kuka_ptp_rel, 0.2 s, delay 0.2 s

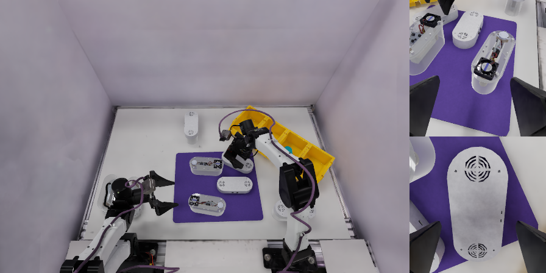R joints 20 120 94 -46 -18 -42, 410 -123 58, 16 38 -91, 90 -43 -2, 90. L joints 1 53 10 28 75 10, 198 150 147, 28 -96 -7, -96 -28 8, 86. Camera -83 6 989, 55 3 -84, 4 -100 -1

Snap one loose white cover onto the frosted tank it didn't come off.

R: PTP_REL {A1 -0.02, A2 0.47, A3 -0.73, A4 1.16, A5 0.00, A6 -0.03}
R: GRIP(90.9)
L: GRIP(87.1)
